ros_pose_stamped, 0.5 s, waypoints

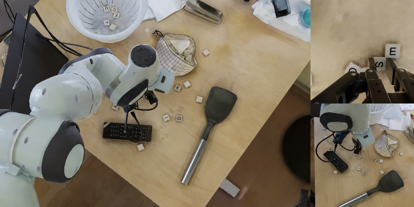R 537 -262 13, 0 0 -100, 90 44 0, 21. Camera 123 -298 1421, 26 0 -97, 0 -100 0
pose: {position: {x: 0.5366, y: -0.2615, z: 0.0129}, orientation: {x: -0.528, y: -0.849, z: -0.002, w: 0.001}}
gripper: {position: 0.0206}

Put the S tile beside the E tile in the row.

pose: {position: {x: 0.5355, y: -0.2630, z: 0.0132}, orientation: {x: -0.529, y: -0.848, z: 0.000, w: 0.001}}
gripper: {position: 0.0000}
